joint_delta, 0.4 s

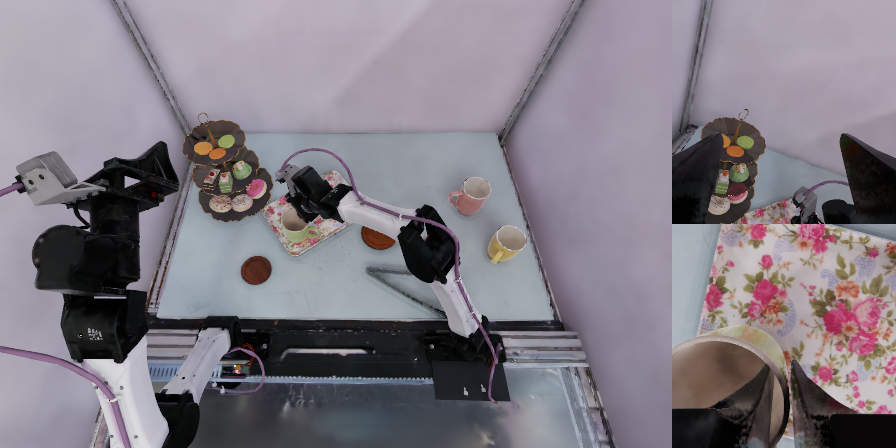R joints 51 127 104 -22 0 1, 371 138 89, 46 54 -71, 76 -65 -1, 9. L joints 0 42 92 -35 -11 -19, 177 332 554, 95 19 26, 8 -92 37, 83. Camera -176 9 951, 51 2 -86, 1 -100 -2

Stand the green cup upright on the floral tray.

R499499500512501490491 L485504496493492501501
